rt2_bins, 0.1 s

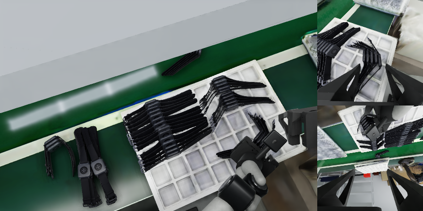R 289 -264 330, 50 -4 -86, 16 99 5, 82. L 270 -253 72, 31 -65 -69, -90 -44 1, 64. Camera 225 71 891, 31 -11 -94, -34 -94 0

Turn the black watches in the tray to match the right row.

0 129 125 124 130 131 121 24 128 137 133 128 128 128 72
